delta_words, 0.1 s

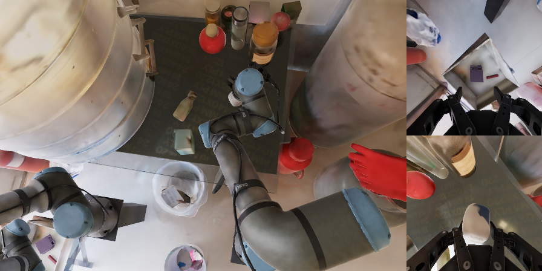R 65 1049 402, -1 97 26, 72 18 -67, 62. L -874 1284 -200, -7 100 -6, 64 0 -77, 79. Camera 1681, -7 97 22, 100 8 0

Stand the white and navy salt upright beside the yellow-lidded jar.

R right 43 down 29 away 53 tipaway 7 ccw 5 tipright 13 close 40 L right 0 tipaway 0 open 1
